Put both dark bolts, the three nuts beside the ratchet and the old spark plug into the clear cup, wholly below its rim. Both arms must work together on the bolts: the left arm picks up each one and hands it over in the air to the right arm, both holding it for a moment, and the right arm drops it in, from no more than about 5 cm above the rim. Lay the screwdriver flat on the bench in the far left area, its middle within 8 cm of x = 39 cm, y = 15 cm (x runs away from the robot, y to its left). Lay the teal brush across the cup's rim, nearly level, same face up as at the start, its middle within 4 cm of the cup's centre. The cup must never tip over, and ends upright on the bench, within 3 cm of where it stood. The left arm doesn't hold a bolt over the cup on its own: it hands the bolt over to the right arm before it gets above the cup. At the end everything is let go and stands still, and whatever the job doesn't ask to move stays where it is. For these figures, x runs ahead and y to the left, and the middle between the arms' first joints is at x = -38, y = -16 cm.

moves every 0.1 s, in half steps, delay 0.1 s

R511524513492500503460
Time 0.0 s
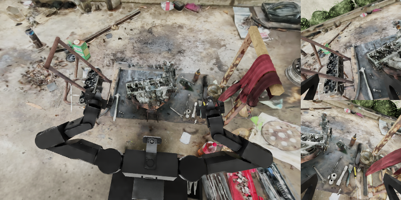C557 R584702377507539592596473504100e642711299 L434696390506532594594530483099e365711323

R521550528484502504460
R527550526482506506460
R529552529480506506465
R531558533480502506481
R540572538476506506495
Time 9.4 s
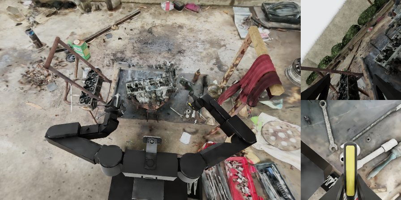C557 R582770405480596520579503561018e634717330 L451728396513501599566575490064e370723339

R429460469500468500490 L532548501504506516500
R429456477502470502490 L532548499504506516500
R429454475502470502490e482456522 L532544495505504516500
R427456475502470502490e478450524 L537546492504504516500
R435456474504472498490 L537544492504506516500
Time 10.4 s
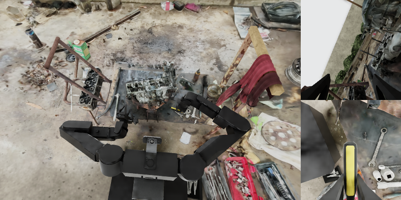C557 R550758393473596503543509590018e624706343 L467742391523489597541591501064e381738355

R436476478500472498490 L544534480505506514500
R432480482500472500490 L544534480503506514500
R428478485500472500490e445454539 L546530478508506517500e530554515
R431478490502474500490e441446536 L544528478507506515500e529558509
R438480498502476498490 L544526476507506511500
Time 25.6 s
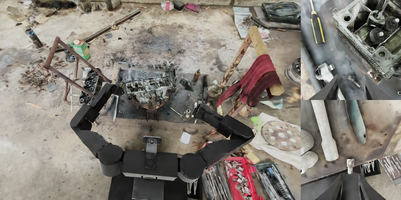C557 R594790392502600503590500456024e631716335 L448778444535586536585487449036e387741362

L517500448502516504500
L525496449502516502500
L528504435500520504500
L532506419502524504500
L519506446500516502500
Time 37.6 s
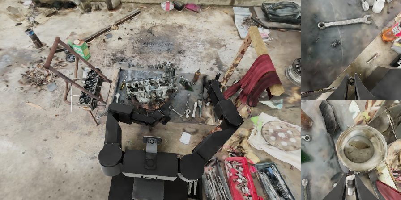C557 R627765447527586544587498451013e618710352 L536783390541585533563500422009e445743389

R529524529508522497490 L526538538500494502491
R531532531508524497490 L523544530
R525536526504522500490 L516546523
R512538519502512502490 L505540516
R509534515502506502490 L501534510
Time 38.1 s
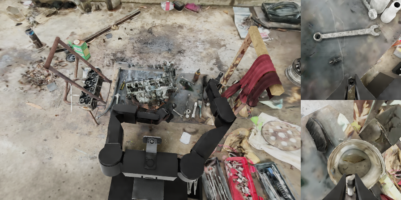C557 R633769453537582544578499437013e613714358 L543790398541585534565500424009e450746389

R509534509 L498534504
R503532510 L498530502
R499526510 L498526502
R497524510 L498524502
R499524508 L498524502
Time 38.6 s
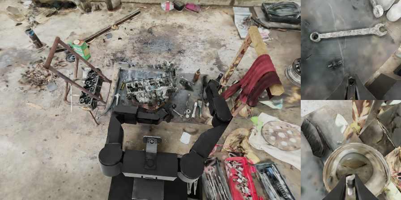C557 R635773455538581544577499436013e610717361 L543794399540585534565500424009e450749388

R499526506 L498524502
R499526506 L498522502
R496520504 L498518500
R496514502 L498512498
R494512503 L498510498
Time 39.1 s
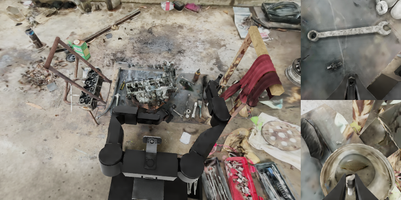C557 R636776456538581544577499436013e609719362 L543797400540585534565499424009e450750388

R494512505 L498510498
R494512503 L498510498
R494512503 L500504500
R494510503
R498506502
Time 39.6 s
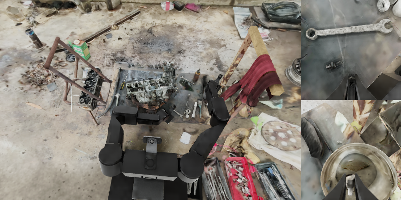C557 R636777456538582544577499436013e608719362 L543798400539586534565500424009e450751387

hold
hold
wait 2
R500500500500502500515 L500500500500500500525
R500500500500502500515 L500500500500500500525
R498500500500500500513 L500500500500500500520
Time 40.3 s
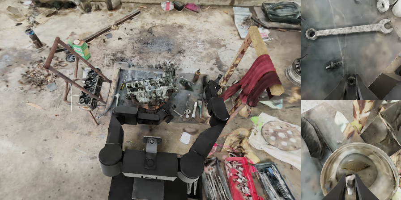C557 R636777457538582544576500435019e608720363 L543798400540585534565500424021e450751387

hold
hold
hold
hold
R495470488 L491472489
R490438477 L484444475
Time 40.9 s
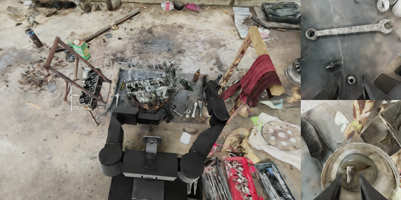C557 R636777457538582544576500435026e608720363 L543798400540585534565500424032e450751387

R465428473500486500500 L475426464
R455424470502482500500 L463422465506506497500
R442448465498478500500 L451436470
R432470464496474500500 L445448471
R432474464496476500500 L441454467
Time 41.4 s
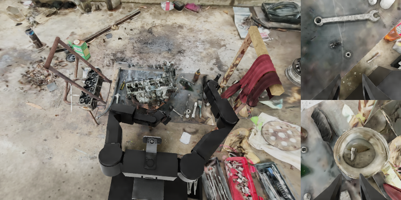C557 R625768449531584544581501441026e616713355 L535788391538587532566499425032e445745389

R434474460496476500500 L434458466
R460476476500484498500 L458466480
R459482474500486498500 L453472488502500500500
R452486464498484500500 L437474492500496500500
R438486456498478500500 L419470494502494500500
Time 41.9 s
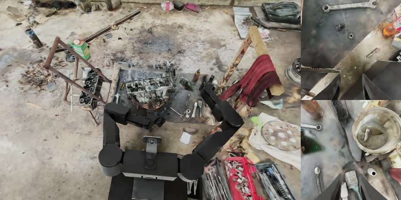C557 R612767441523586545588500453026e620711350 L524782385538587532566499425032e436741388

R463482471500486498500 L445476495e451460495
R459488472500486498500 L451476497502500500500e453460492
R453490466500486500500 L434476502502498504500
R438494458500480500500 L414478506500492502500
R459492470500486500500 L444480503502494500500
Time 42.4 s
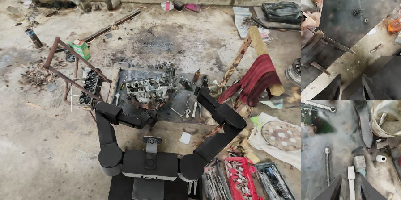C557 R600767433517588545593500464026e623710347 L509780384535588532569499428032e423736386

R459494470500486500500 L452478503502496500500
R454498464502486498500 L442478503500496502500
R440502456500482500500 L417478512500490502500
R457502468500486500500 L445478511502492500500
R461504468500488500500e506512495 L450480507500494500500
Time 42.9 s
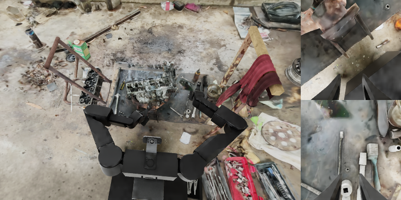C557 R587768426512588547597500475026e624710346 L494779386531589533574499433032e408734379

R454510460500488498500 L442480505500496500500
R435518452498482500500 L417480514500490502500
R453512466498484500500 L442484507500492500500e444472461
R455508470500486500500 L452484507502494500500e452472462
R446510463500486500500 L441480510502494502500
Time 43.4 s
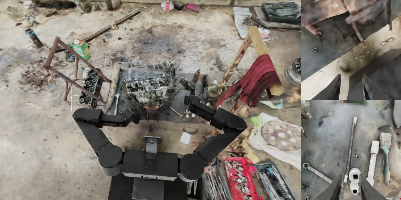C557 R578770418508588547599500483026e624713346 L482778388528590532577498436032e395731370

R425516453498480500500 L415486514498488502500
R443512467498482500500 L443486513500490502500
R445510469500484500500 L450486519502490502500
R446510463500486500500 L444488521500494500500
R423516451498478500500 L416488530498486502500
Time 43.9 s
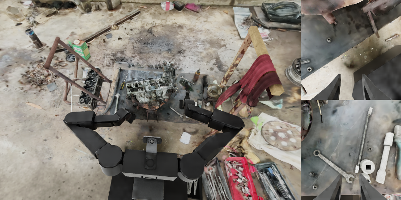C557 R569772412505588547600499491026e622714348 L472778389526592531578499437032e386728362

R445510467498482500500 L436488528502484502500
R449510467498484502500 L451494529500488502500
R446512463500486500500 L449496531500492502500
R427518451498480500500 L426498543500484502500
R425526455498478500500 L428508543498484502500
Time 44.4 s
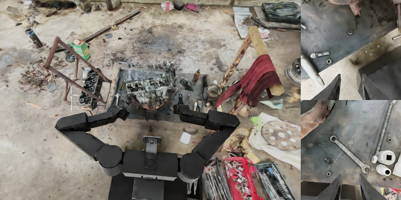C557 R557776405500588547600499501026e619717353 L459778394522593530581500442032e378725352

R442530465498482500500 L443514540498488500500
R457532470498486500500 L457518530498490500500
R472518481500490500500 L465516515498490502500
R485520487500494500500 L479518508500494502500
R492524497 L488522503
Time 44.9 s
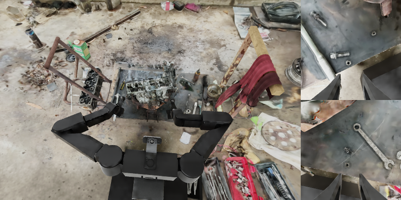C557 R544781398493589546599501513026e612723359 L448781402519593531585500447032e375724348

R493530495 L488526501
R496526498 L490522501
R498522500 L492516503
R500520504 L494516501
R500522504 L496516500
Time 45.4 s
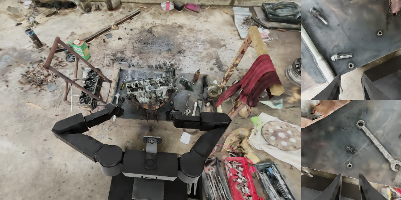C557 R542785397492588546599501514026e612726360 L447785403518593532586501449032e375726348

R503522506 L498516500
R502520504 L500514500
R502512504 L502510500
R502508504 L500504500
R502506504
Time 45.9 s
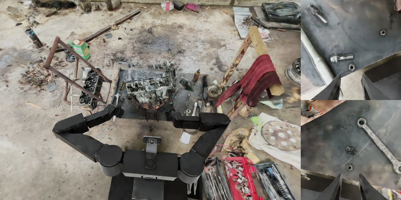C557 R542788398493589546599501514026e611728360 L447788403518593531586501449032e375727348

R502506502
R502506502
R502506502
R502504502
hold
hold
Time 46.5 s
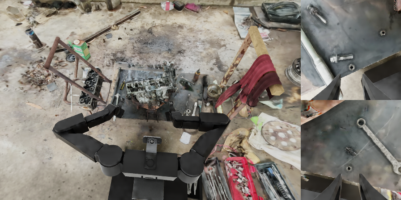C557 R542789398493589546599500514026e611729360 L447788403518593531586501449032e375727348

hold
R498512502 L500512500498498500493
R496522504 L502524502498498500493
R496532502 L504530502
R496528504 L506528501
R498516502 L504516502
R500514504 L504514502
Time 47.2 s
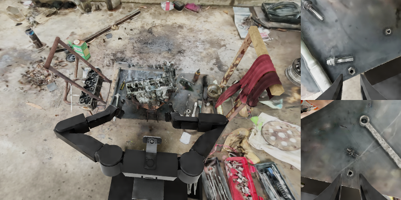C557 R541794399493589546599500514026e610732361 L447794404518594531586500449025e376729349

R500514504 L506514503
R502518502 L506518503
R500512502 L504514502
R500512502 L504510504
R500512504 L504512504
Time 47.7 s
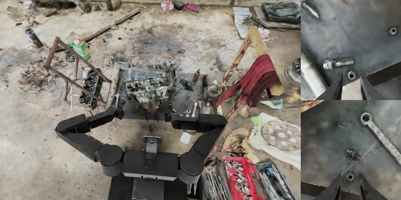C557 R541797400493589546599500514026e609734361 L447797404518594531586500450025e377730350

R500516502 L506514501
R500510502 L506510499
L504502502
L504500502
L504498502
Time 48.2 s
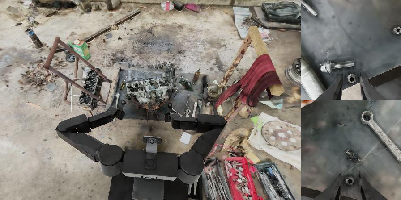C557 R541799401493589546599500514026e609735361 L447799404517594530587500450025e377731351

L504498502
L504500502
L504498502
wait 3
R500500500500500500474 L500498500502500498474
R500500500500500500474 L500498502502500500474
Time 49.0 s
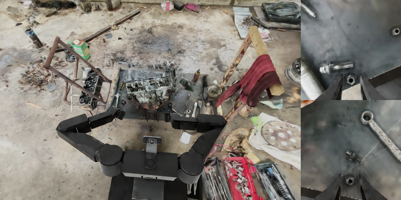C557 R541799401493589546599500514020e609735361 L448799405518593531586500449019e377731351

R500500500498500500488 L498500498500500500488
R500500500500500500491 L500500498500500500490
R502498500500500500491 L500500498500500500490
R500500498500500500491 L502500498500502498490
hold
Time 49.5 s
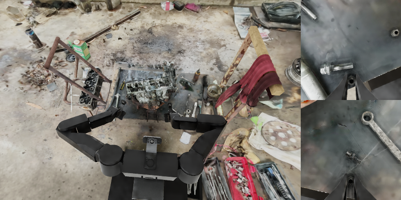C557 R541799401493589546599500514010e609735361 L448799405518593531586500449011e377731351

L496500498
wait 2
R506468497 L497472490
R514436497 L496444480
R531402513504502500491 L523422468504504498490
R555388529508506501491 L553406469510508497490
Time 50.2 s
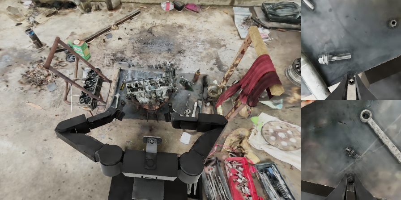C557 R543795400494590543599500514010e610732360 L447796401517594528587500450011e377730350

R566414538508512501491 L573430463508514495490
R566440540506516501491 L583450466507518493490
R560458541504516502491 L579460468506516495490
R569456552506520499491 L578462475508514495490
R576454555506522499491 L580466478508516495490
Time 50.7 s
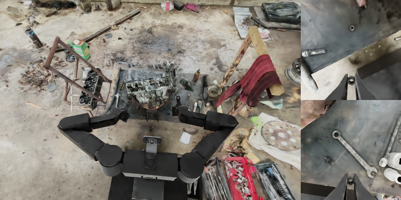C557 R556783406498590544600499506010e618721353 L460785393520594529584499446011e381729356

R576456555506522501491 L580470476506516497490
R575460551506522501491 L579470480506514497490
R577458551506522499491 L580476480506516497490
R573454551506520499491 L579480482506516497490
R575454551508522499491 L579482484506516497490
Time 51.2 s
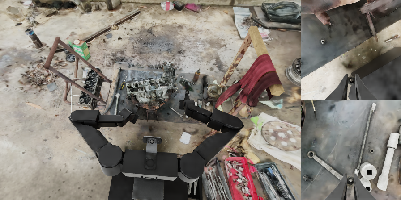C557 R570778414504589545600499493010e622717349 L476781389523593530580499441011e391730368

R579458549506522501491 L577484489506514497490
R577460547506520501491 L577486489506514497490
R581456549506522499491 L576486493506512499490
R579456549506522499491 L576488495506510499490e581480545
R579454549508522499491 L576488501506510497490
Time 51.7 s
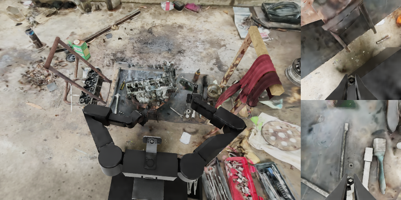C557 R586772425511589545598499478010e624714346 L495780384528592529574498433011e410732380

R579460547506522499491 L573490503504510500490
R577462547506522499491 L571494507504508500490
R577462547508522499491e496496502 L573494507506508499490
R575466547508522499491e495500507 L573496511506506499490
R567476548508520501491 L574496515506506499490
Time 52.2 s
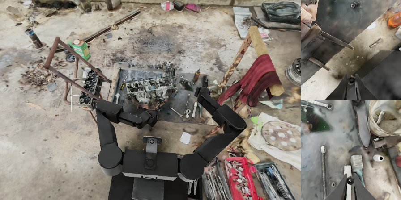C557 R603768433519588544593498464010e624712346 L511780383531591527569498428011e426732387

R563484546506520499491 L574498517506506499490
R566492544506522497491 L571504523504504500490
R569498546508522497491 L567508530504504502490
R568502544508522499491 L566512534
R570508540506522499491 L558520539
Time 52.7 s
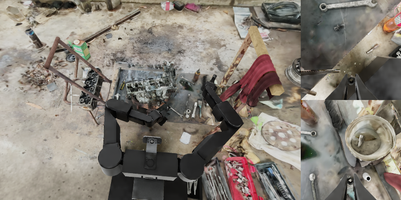C557 R618766444528585545586499449010e620713350 L527781385534590527565499424011e442733390

R570510540506522497491 L554528543
R566512536506522497491 L542534544
R555526529504516500491 L536538541
R544534522504512502491 L529536531
R539536512502510502491 L522536524
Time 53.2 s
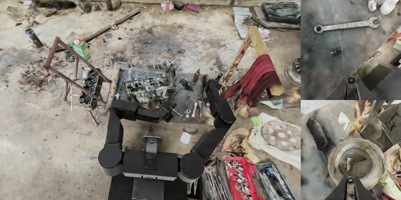C557 R634770453537582544578499438010e613717358 L540788395534590529565500424011e451737390

R523522508500506502491 L513524515
R515514507 L509520509
R509514509 L507522505
R509522507 L506526503
R507522505 L506522501
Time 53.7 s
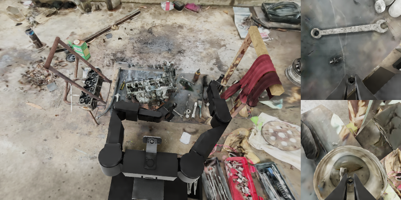C557 R639776455538582543577498436010e610720361 L542793399533590529565500424011e453740390

R506514503 L506516503
R505508506 L506514503
R505510506 L506516503
R503514506 L506518501
R500512504 L504514502
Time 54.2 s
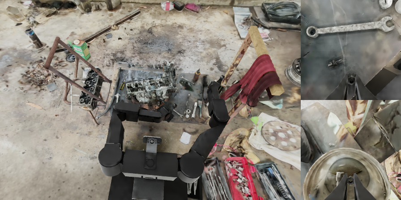C557 R641780456539582543576498435010e609722362 L542797399533590528566499425011e453742390

R500506504 L506508499
L506502501
R496498504 L506500501
R494498505 L506500499
R494498505 L506500499
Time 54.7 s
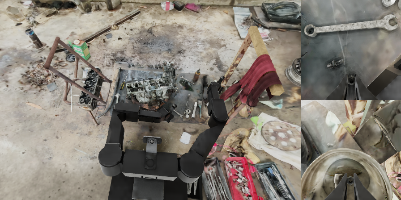C557 R641781456538582543576498435010e608723363 L542798400533590528566500425011e453743389

L504500500
hold
hold
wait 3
R500500500500500500518 L500500500500502498524
R500500500500500500518 L500500500500500498524
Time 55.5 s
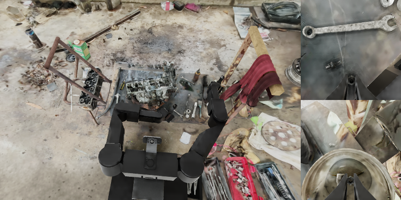C557 R641781456538582543576499435011e608723363 L543798399533590528565500424012e454743389

R500500500500500500515 L496500502500498500519
hold
hold
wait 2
R485470493 L493476489
R471438487 L488452477
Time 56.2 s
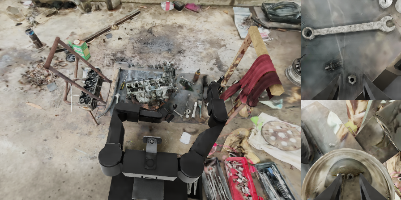C557 R641781456538582543576499435026e608723363 L543798400533590528565500424032e454743389

R434414480500486500500 L474430462
R423392475504480500500 L458412462504504498500
R421424467500474500500 L450428465504504496500
R422462463496472500500 L454450462504504496500
R426482461496474500500 L452464460
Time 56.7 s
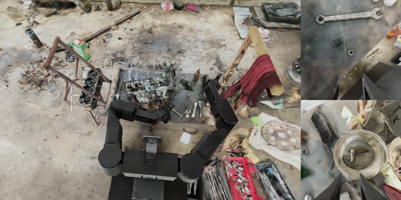C557 R626767449531584544580501440026e616715355 L534787391533590528566500425032e447736390

R453480472498482498500 L467470475
R455476472500482498500 L462472483504502500500
R448478465498482500500 L450474485504496500500
R437482454496478500500 L440468482506496497500
R457482470500484498500 L458474486
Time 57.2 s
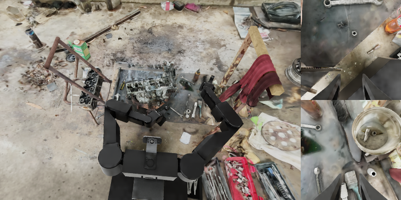C557 R612767441523587544588500453026e621713350 L524782386533590529568499427032e439734390

R455486470502484498500 L457480492506498497500
R450490461500484500500 L446480499506494497500
R437494452498480500500 L432480498506492499500
R455492468500484500500 L454482498506494499500
R453494466500484500500 L460482498506494497500
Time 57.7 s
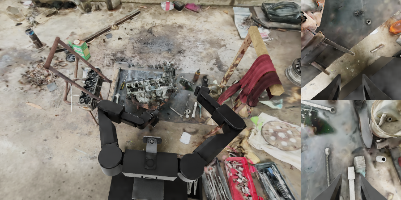C557 R600767434517587546593500464026e623713347 L512779384532589533573499431032e429732388

R452498458500486498500 L448482503506490497500
R437502452500480498500 L430484507506486497500
R452502464500484500500 L452486505506492497500
R456508462498486500500 L458488504504494500500
R454510456498486498500 L449490511504488498500
